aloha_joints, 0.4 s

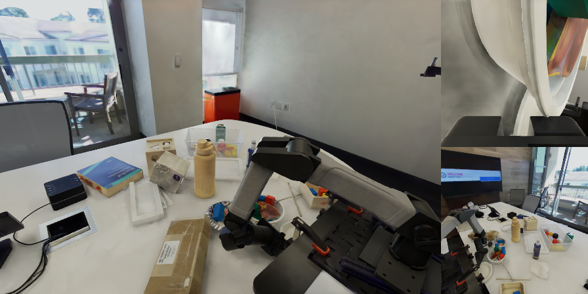R joints 28 161 87 -56 41 52, 243 34 16, -11 -81 -58, -8 -57 82, 4. Camera 45 528 621, 66 -59 -46, -66 -75 3
[0.495, 2.803, 1.514, -0.977, 0.722, 0.900, 0.05]

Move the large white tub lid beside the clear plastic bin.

[0.513, 2.830, 1.540, -1.028, 0.752, 0.937, 0.20]
